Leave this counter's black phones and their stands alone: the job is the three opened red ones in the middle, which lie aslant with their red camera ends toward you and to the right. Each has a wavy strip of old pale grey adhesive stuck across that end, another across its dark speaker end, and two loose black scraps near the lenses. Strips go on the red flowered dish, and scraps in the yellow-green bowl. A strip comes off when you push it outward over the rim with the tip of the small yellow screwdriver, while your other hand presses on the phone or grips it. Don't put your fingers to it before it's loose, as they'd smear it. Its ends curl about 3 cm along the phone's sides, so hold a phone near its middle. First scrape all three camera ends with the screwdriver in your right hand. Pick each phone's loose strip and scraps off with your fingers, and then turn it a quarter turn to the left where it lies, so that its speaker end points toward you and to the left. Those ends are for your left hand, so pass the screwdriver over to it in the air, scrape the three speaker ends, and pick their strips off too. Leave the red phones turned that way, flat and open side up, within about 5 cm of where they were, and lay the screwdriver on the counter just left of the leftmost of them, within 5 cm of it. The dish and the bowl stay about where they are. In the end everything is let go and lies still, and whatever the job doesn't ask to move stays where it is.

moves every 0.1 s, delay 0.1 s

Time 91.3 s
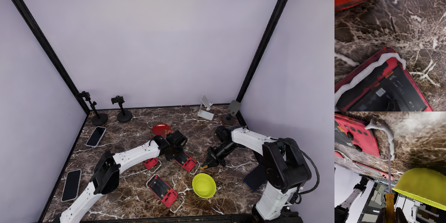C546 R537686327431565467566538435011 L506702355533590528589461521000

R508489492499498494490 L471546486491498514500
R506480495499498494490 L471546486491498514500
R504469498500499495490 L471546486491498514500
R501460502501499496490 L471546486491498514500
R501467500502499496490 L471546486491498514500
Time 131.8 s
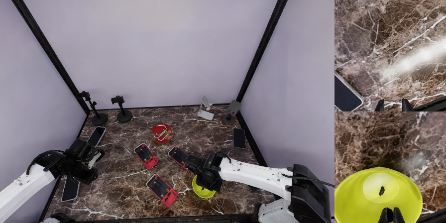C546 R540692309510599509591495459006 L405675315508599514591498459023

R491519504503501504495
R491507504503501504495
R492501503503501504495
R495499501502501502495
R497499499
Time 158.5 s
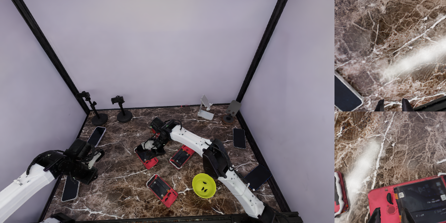C546 R462691346439572467454503589025 L405675315508599514591498459023

R503503500
R503503500
R503503499
R502502500
R502501500
R501498501
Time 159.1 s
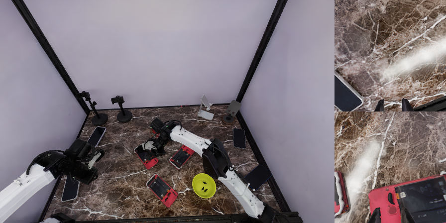C546 R462692345440572466455504589025 L405675315508599514591498459023

R501498501
R500498501
R500498501
R500498501
R500498501
R500498501
R500498501
R500498501
R493503501501501501500
R486509500502503502500
R485513498502502501500
R487517495
R491513496
R495516498
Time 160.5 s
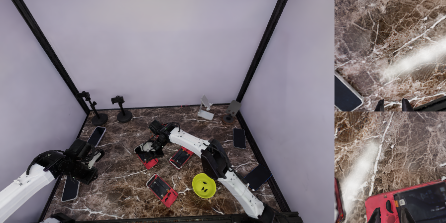C546 R459694344438571467455502589025 L405675315508599514591498459023

R498518500
R498516501
R499515501
R500515500500500499500
R500515499
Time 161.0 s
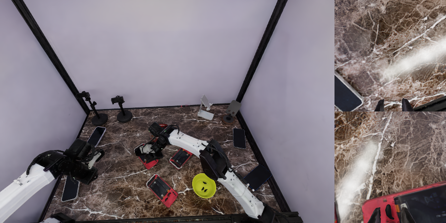C546 R459697344438571467456502590025 L405675315508599514591498459023

R499512500
R499512500
R500512500
R500512499
R500512499
R501512499
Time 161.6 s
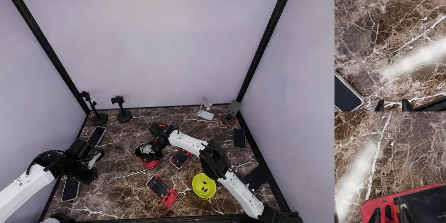C546 R459698344438571468456502590025 L405675315508599514591498459023

R501512499
R501511499
R501507499
hold
R500497499
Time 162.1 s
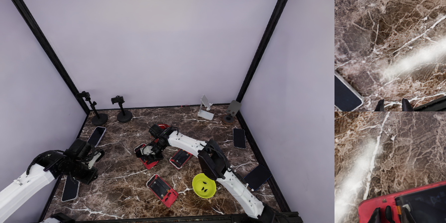C546 R459701344439572467456503590025 L405675315508599514591498459023

R500497500
R500497500
R500497500
R500497500
R500497499
R500497500
R500498500
R500498500
R500498500
R500498500
R500498500
hold
R500498500
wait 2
R500498500500501500476
R500498500500500500476
R500499499500500499488
R500498498499500499493
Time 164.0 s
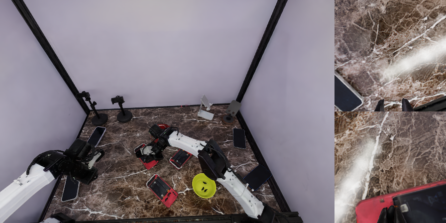C546 R459701344438572468456502590008 L405675315508599514591498459023

R500498499499500499493
R500498499499500499493
R501475498
R502451499
R514436495502500499493
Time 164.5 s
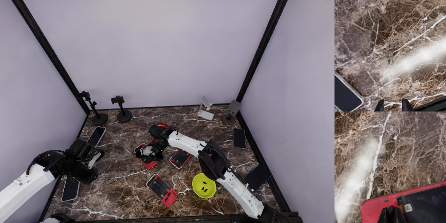C546 R459700343440573467456504590008 L405675315508599514591498459023

R528429489503501497493
R548445479503501493493
R559461474505500492493
R569483472506500490493
R572498474507499489493
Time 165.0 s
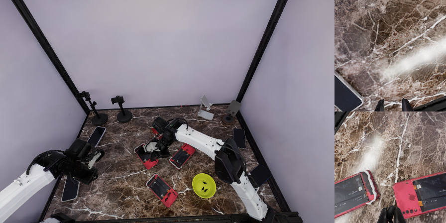C546 R472679334446578469456506590008 L405675315508599514591498459023

R573503476509499489493
R572502480511500490493
R573500481512500490493
R572499481512500490493
R572501481511499490493
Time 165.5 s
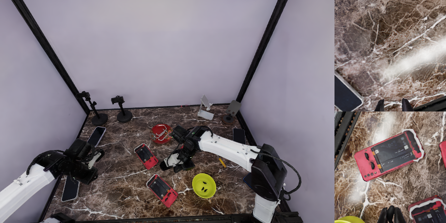C546 R505677319462589475456506590008 L405675315508599514591498459023

R575504478509499488493
R573511477507499487493
R570517476506499487493
R548530485504499490493
R529540494502499493493
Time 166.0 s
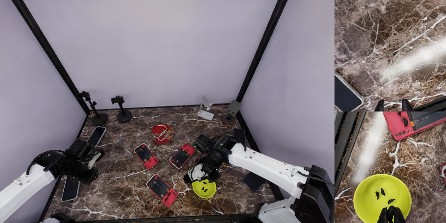C546 R531679308473595484456503590008 L405675315508599514591498459023

R511547503501500497493
R502549509
R498540512
R496529513503500502493
R495520513503500502493
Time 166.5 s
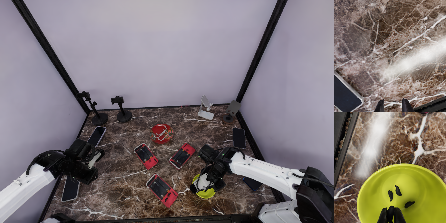C546 R535693306478596483456506590008 L405675315508599514591498459023

R497518511
R499518507
R501517505
R501514505
R501512505
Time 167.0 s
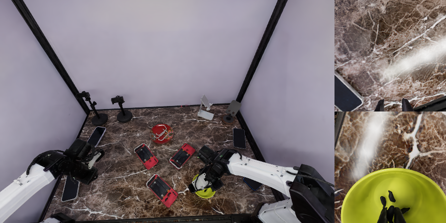C546 R534695308476596485456503590008 L405675315508599514591498459023

R501511504
R502510504
R503510503
R503509503
R501505502
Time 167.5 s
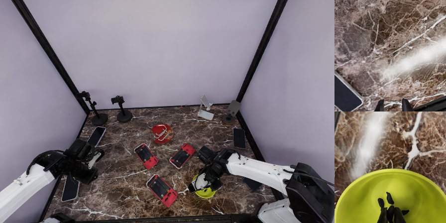C546 R534697309477596485456503590008 L405675315508599514591498459023

R499501502
hold
hold
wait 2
R500500499500500500518
R500500499500500500518
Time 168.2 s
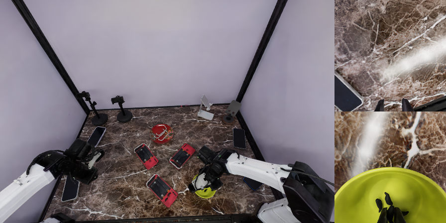C546 R534698309476596485456503590008 L405675315508599514591498459023

R500500500500500500516
hold
hold
hold
hold
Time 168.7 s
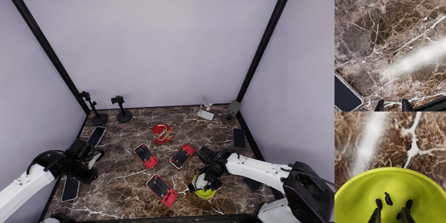C546 R534698309477596485456503590025 L405675315508599514591498459023

hold
R500477500
R500455499
R487440497501497500500
R476434493502495499500
R458456483501490496500
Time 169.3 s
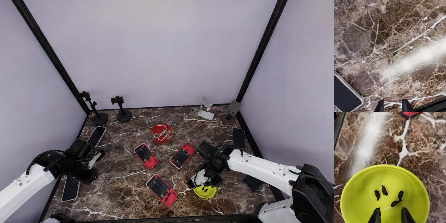C546 R531687311475596487455500589025 L405675315508599514591498459023

R446479474500487492500
R438497473500487489500
R435502476501488489500
R433501481504489491500
R432500483505488493500
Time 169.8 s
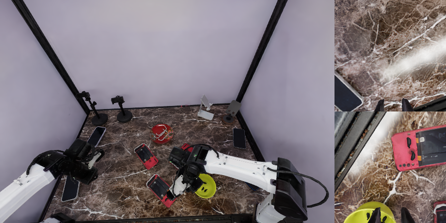C546 R503681301486598485434502575025 L405675315508599514591498459023

R450516487504491494500
R468530490503494495500
R488531494502498495500
R490524498502500498500
R491513498
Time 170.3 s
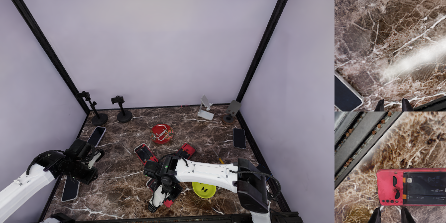C546 R490689297493599486427505568025 L405675315508599514591498459023

R493507497
R496503497
R498502497
R499502497
R500502497
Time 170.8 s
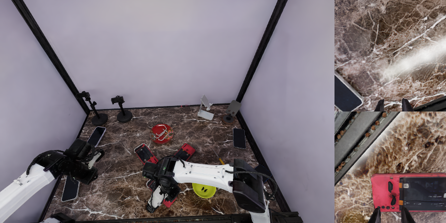C546 R488691297492599487427503568025 L405675315508599514591498459023

R500502497
R500501498
hold
hold
hold
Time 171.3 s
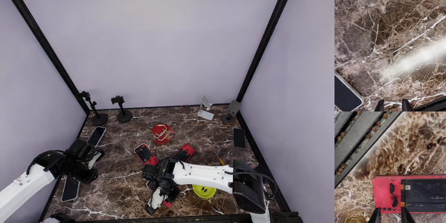C546 R488692296493599488427503569025 L405675315508599514591498459023

hold
R494509500501499501500
R489518499
R490521498
R494520498
R497516499
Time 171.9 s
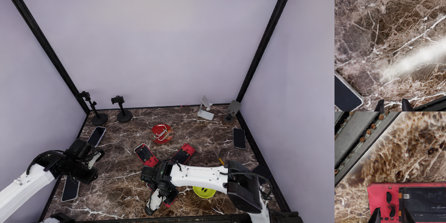C546 R486698296494599488427504568025 L405675315508599514591498459023

R497512501
R497510501
R499509500500499500500
R500507500
R500505500
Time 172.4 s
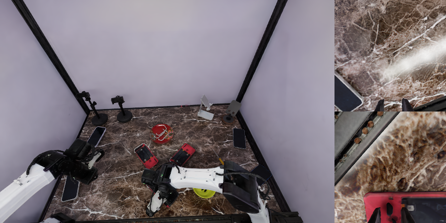C546 R486701296493599488427503568025 L405675315508599514591498459023

R500503500
hold
hold
hold
R500502500500499500476
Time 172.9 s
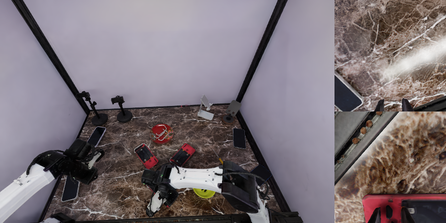C546 R486702296493599488427503568025 L405675315508599514591498459023

R500502500500500500476
R500502500500500500488
R500501500500500500495
R500501500500500500495
R500500500500500500495
R501478500
R502455500
R514436504
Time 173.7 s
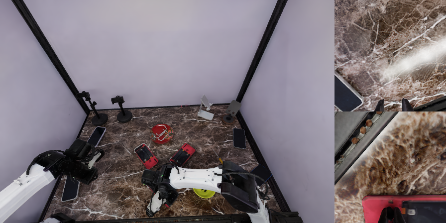C546 R486701296494599488427504568007 L405675315508599514591498459023

R525422507
R551431512
R569444516
R583465521
R587482519
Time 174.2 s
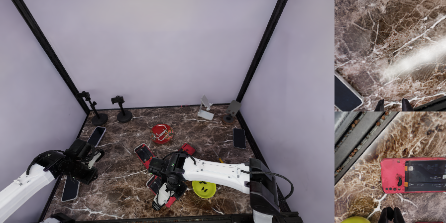C546 R498683300491599489427501569007 L405675315508599514591498459023

R584489518499497499495
R580490517499496501495
R565500514500495502495
R552511509500495502495
R529523502499494502495
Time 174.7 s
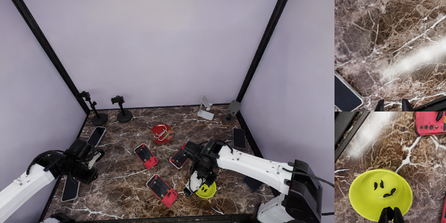C546 R529682309494599488430504571007 L405675315508599514591498459023

R511530501500494503495
R498531503502496505495
R494533506502498505495
R494526506502499504495
R493518507501500504495
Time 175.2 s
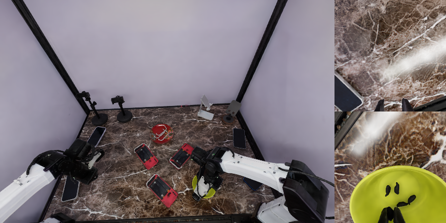C546 R536695307496599486427507567007 L405675315508599514591498459023

R494506507502500504495
R495500505501500504495
R498498503
R499498501
R500498500
